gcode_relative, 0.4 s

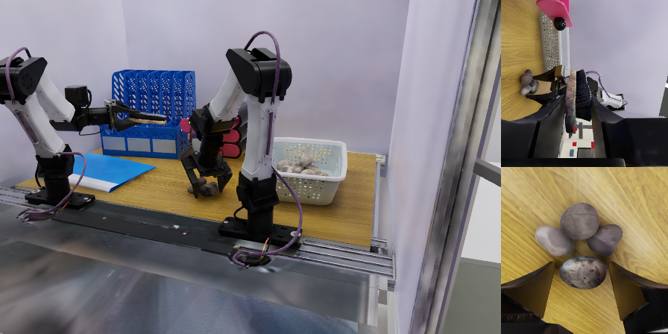R 178 -85 18, 31 33 -89, 73 -68 0, 75. L 247 186 207, 57 -82 -2, 2 -1 100, 32. Camera -763 -522 493, 89 28 -36, 31 -95 0

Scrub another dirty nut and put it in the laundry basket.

T1 G91 G1 X0.5 Y0.1 Z-0.5 A0.0 B0.0 C0.0 S76.0
T2 G91 G1 X0.0 Y0.0 Z0.0 A0.0 B0.0 C0.0 S0.0
